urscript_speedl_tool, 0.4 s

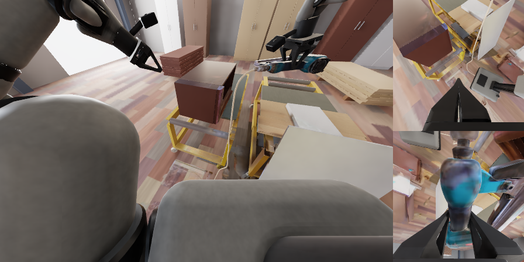R 369 143 491, 20 98 2, -17 1 99, 38. L -141 130 440, 59 74 32, 47 1 -88, 0. Base. Camera 667, -2 72 69, 100 2 0

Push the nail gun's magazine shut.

speedl(in_tool([0.000, 0.000, 0.000, 0.00, 0.00, 0.00]), a=5) # right
rq_move(255) # right
speedl(in_tool([0.000, 0.000, 0.000, 0.00, 0.00, 0.00]), a=5) # left
rq_move(255) # left
set_base([0.048, 0.000, 0.013])
